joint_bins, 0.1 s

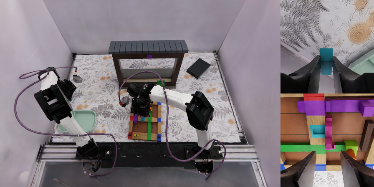R joints 56 113 91 -57 -8 -28, 214 21 79, 0 23 -97, 100 -9 -2, 39. L joints 31 114 90 -63 14 75, 329 496 64, 17 -19 -97, -70 -72 1, 20. Camera -179 23 949, 51 2 -86, 0 -100 -2

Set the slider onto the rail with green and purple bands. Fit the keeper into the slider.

128 128 128 128 128 128 108 128 128 128 128 128 128 0
